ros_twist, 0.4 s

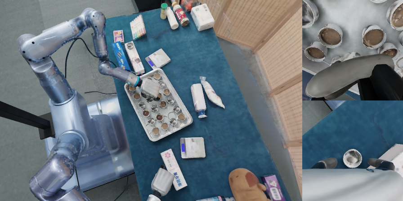R 305 -349 42, -14 11 -98, 61 79 0, 63, tips -13 90 123, -25 143 142, -31 77 83, -45 60 77, -63 68 61. L 380 59 56, -20 -29 -94, 82 -57 0, 39, tips 13 93 119, 28 129 139, 32 74 89, 50 64 80, 65 80 68. Camera 286 -269 1062, 9 29 -95, 95 -30 0

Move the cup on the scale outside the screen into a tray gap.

right_twist: {linear: {x: -0.004, y: 0.000, z: -0.032}, angular: {x: 0.00, y: 0.01, z: 0.00}}
right_gripper: {position: 0.070}
right_thumb: {thumb_x: 0.000, thumb_y: 0.000, thumb_z: 0.000}
right_index: {index_x: 0.000, index_y: 0.000, index_z: 0.000}
right_middle: {middle_x: 0.000, middle_y: 0.000, middle_z: 0.000}
right_ring: {ring_x: 0.000, ring_y: 0.000, ring_z: 0.000}
right_little: {little_x: 0.000, little_y: 0.000, little_z: 0.000}
left_twist: {linear: {x: 0.001, y: 0.003, z: -0.046}, angular: {x: 0.00, y: 0.00, z: 0.00}}
left_gripper: {position: 0.022}
left_thumb: {thumb_x: 0.000, thumb_y: 0.000, thumb_z: 0.000}
left_index: {index_x: 0.000, index_y: 0.000, index_z: 0.000}
left_middle: {middle_x: 0.000, middle_y: 0.000, middle_z: 0.000}
left_ring: {ring_x: 0.000, ring_y: 0.000, ring_z: 0.000}
left_little: {little_x: 0.000, little_y: 0.000, little_z: 0.000}
